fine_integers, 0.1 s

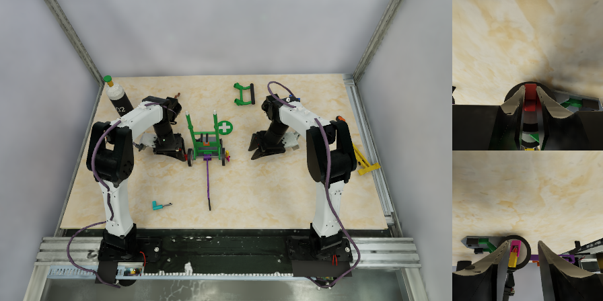R 331 -112 54, -13 28 -95, -97 -22 7, 34. L 327 159 38, -22 -3 -97, 98 1 -22, 14. Camera -158 -46 946, 49 4 -87, 1 -100 -4
33137,-11196,5426,-23123,18727,4145,3381,32659,15917,3836,-20998,-21282,2630,1391

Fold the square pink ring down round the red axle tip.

33137,-11196,5426,-23123,18727,4145,3428,32800,17700,3529,-21210,-20767,2706,0
